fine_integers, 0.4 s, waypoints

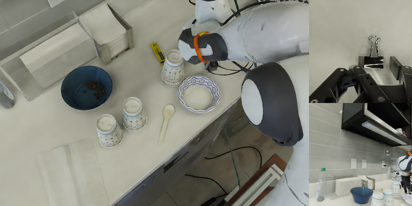R 490 -308 24, -9 -15 -98, -86 52 0, 48. Camera 165 233 882, 34 -29 -89, -64 -77 0
48978,-30762,2358,14642,-25992,1327,4778

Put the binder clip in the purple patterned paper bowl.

49315,-30784,1292,14554,-26050,1199,4828
